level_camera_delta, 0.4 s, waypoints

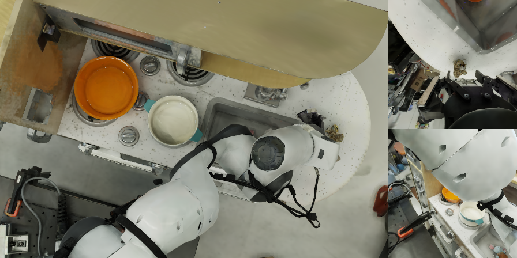R 337 1296 85, 55 82 16, -40 9 91, 76. Camera 1335, 0 100 8, 100 0 0

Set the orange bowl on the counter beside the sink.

R468456488499501501501
